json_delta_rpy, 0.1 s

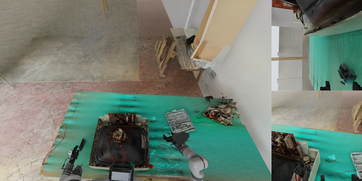R 373 -296 327, 71 29 -64, 34 -94 -4, 61. L 302 440 82, 95 3 -32, -32 -1 -95, 52. Camera -59 -62 1310, 65 3 -76, 6 -100 2

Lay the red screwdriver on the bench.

{"right": {"position": {"x": -4.1, "y": 2.0, "z": -1.4}, "rotation": {"roll": -0.7, "pitch": 1.7, "yaw": 0.8}, "grip": 0.93}, "left": {"position": {"x": -1.8, "y": 0.9, "z": 8.6}, "grip": 0.93}}
